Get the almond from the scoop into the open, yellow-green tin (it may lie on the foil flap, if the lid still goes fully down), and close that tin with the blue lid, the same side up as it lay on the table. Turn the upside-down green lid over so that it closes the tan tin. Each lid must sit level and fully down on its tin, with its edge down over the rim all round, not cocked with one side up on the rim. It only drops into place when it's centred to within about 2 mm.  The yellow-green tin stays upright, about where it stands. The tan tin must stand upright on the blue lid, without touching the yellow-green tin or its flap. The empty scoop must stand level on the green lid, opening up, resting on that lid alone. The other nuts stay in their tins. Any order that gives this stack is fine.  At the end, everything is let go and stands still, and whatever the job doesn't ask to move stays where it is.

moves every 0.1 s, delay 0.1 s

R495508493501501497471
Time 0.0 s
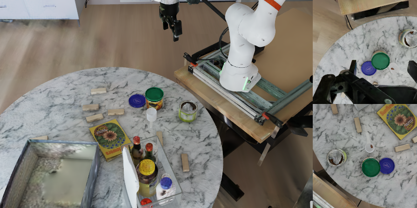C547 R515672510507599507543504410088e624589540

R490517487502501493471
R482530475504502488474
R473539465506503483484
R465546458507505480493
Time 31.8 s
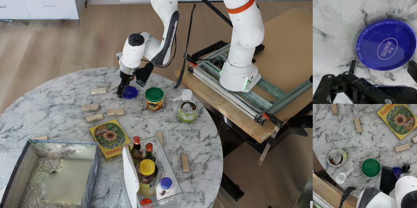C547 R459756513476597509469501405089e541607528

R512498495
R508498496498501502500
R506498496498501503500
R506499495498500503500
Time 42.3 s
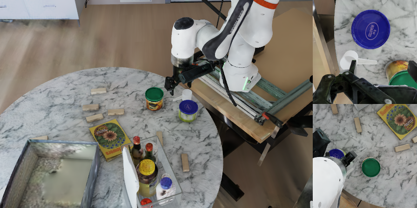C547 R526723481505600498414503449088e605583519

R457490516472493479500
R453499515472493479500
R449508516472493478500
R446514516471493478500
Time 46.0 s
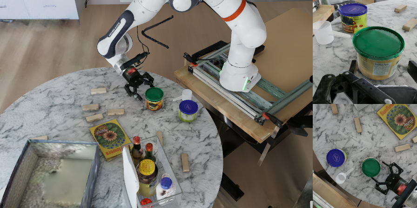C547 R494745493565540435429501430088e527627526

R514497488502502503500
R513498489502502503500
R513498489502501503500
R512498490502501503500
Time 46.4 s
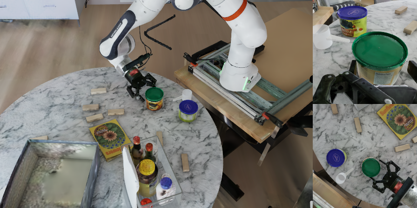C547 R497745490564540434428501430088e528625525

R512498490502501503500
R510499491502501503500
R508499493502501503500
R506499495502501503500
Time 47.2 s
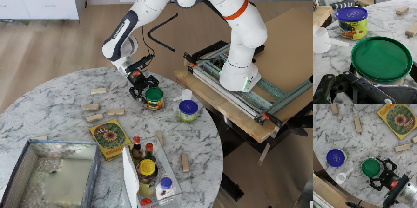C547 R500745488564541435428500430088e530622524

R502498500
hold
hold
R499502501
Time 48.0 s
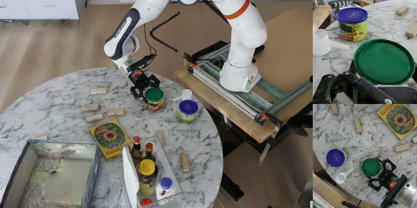C547 R501744487562542434428500431088e531619524

R499502500
R499502501
R499502501
R499502501
R499502501
R498501501
R498501501
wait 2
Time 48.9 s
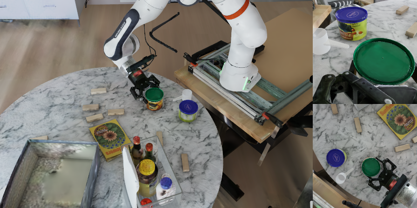C547 R500744487562542434428500431088e531620524

hold
hold
hold
R501499500500500499460
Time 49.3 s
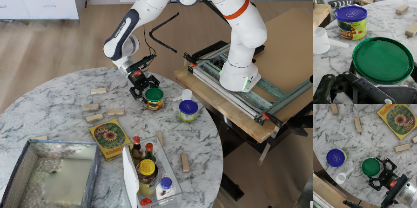C547 R500744487562543434428500431088e530620524

R501499500500500499460
R501499500500500499460
R501499500500500499460
R501499500500500499460
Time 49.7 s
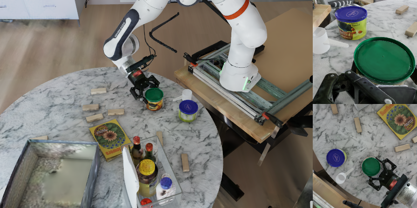C547 R500744487562543434428500431084e530620524

R501499500500500499460
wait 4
R500498500
hold
R502487500
R504476499
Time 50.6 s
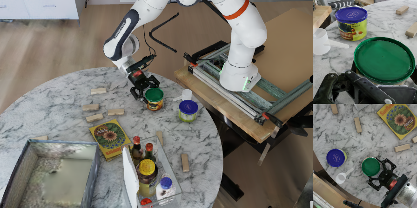C547 R500744487563542434428500431084e531620524

R512461495500498501490
R519448493501496501490
R532442487501494502490
R544442482501492502490
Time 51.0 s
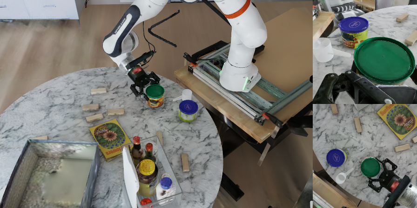C547 R502736486565540436429501429084e534616524

R556451476501491502490
R564459474502491502490
R569472473502491502490
R572481473502491503490
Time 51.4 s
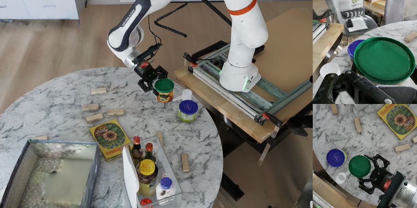C547 R514722480571539442437501423084e543605521

R567496475502492504490
R562508478502492505490
R549520484501494505490
R537527489500495505490
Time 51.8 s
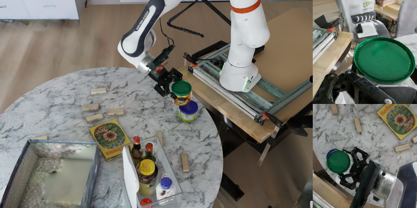C547 R532720472577539450445503417084e551599517

R522524495499498505490
R511520498499499505490
R504514499499500505490
R502510498499501505490
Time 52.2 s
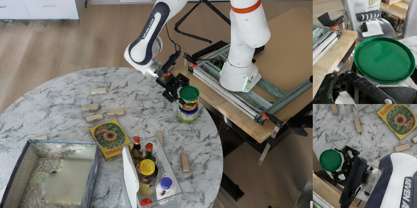C547 R539725471579540453448503415084e552599515

R502507498498501504490
R502506498498500504490
R502506498498500504490
R502506498498501504490
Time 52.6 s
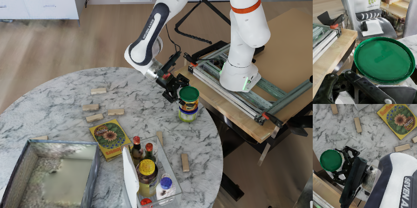C547 R539726471579540453448503415083e551599515

R502505497499501503490
R502503497
R501500496
R500499497
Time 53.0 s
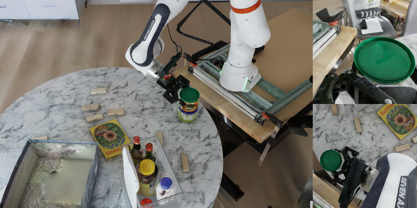C547 R539728471578542453448501415083e551599515

R500498498
R500498500
R500497501
R500498501
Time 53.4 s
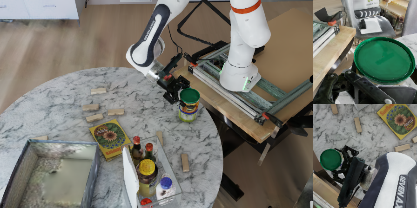C547 R540728470577542452447500415083e551599515

R500498501
hold
hold
hold
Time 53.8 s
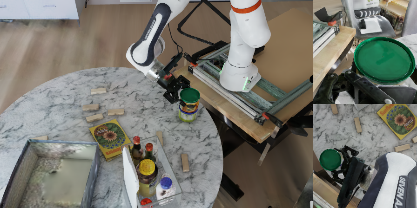C547 R540728470577542452447500415083e552598515

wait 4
R499502500
R499505500
R499505500
R500506499
R500505499500500500514
R500505499500500500505
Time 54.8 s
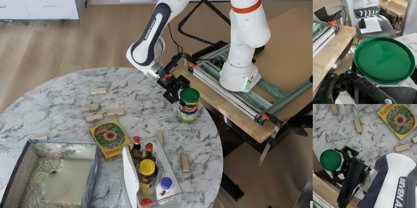C547 R539728471577543452447500415083e552598515

R499504500500499500505
R499503500
R495503503
R490502505
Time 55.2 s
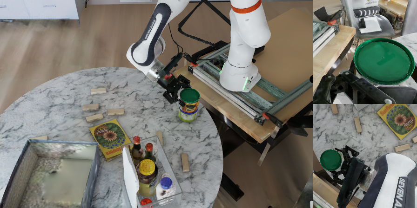C547 R539728470577543452447500415089e552598515

R485500508498499497500
R481498511497499495500
R483495512494498490500
R485493512491498485500
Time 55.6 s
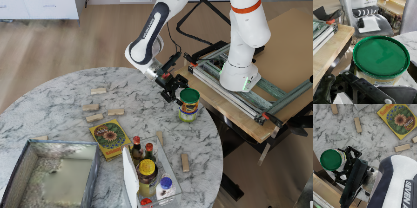C547 R536727471576542450445500416089e551599515

R487492512489497482500
R488492512487497479500
R488492512487497478500
R488492511486496478500
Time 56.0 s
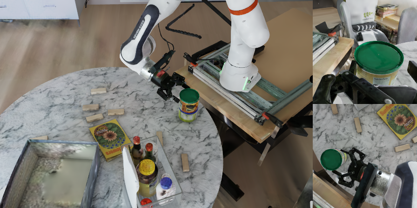C547 R534723473580526446445500417089e544605517

R489494510487496481500
R490495509489496484500
R493497507492497489500
R495498505494497492500
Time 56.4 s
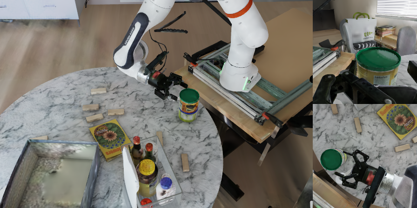C547 R532721475583507445445501417089e535614519

R496498504496497495500
R497497503497497497500
R497497504497497497500
R498497504497497497500
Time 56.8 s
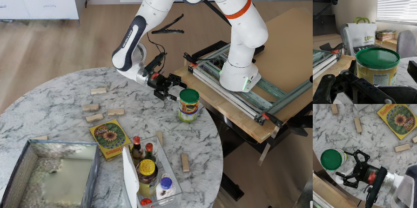C547 R531721475584503445445501416089e533617520

R498499505498498498500
R499501505
R500502503
hold
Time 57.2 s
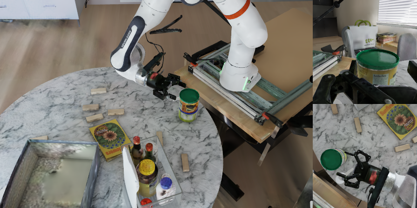C547 R530720475584500446446500416089e532619521

hold
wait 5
R508499496
R514499492
R519499489
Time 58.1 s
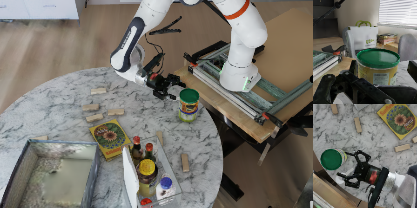C547 R531721475585499447447500415089e531619521

R517500490
R516500490
R513501490501502503500
R513502490501502503500
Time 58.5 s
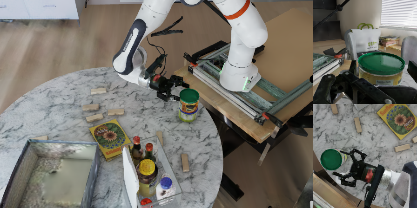C547 R535720474586497449449501414089e532619520

R512502489501502503500
R512502489501503503500
R512502488501503503500
R511502489501504503500
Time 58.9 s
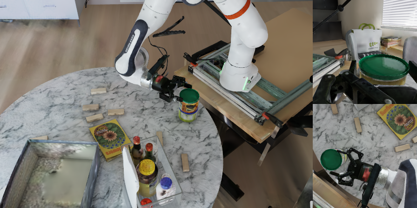C547 R538720473587497450450501413089e532618519

R508502490501504503500
R505502491501504504500
R503502492501504504500
R502502492501504503500
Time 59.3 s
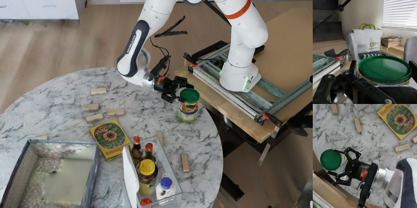C547 R539720472587497450450501413089e533617519

R502502492501504503500
R502502492501504503500
R502501494501503503500
R502500496
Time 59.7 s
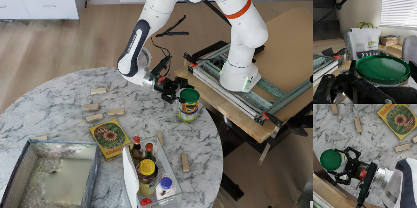C547 R540721471586498448448500414089e533616518

hold
hold
hold
R499501501
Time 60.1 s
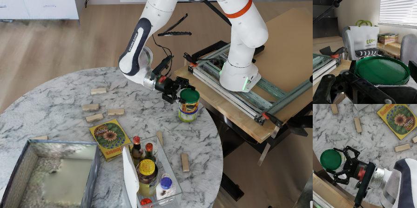C547 R540720470585501447447500415089e535614518

R499502501
R499502501
R499501501
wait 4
R499501500500500499460
R499501500500500499460
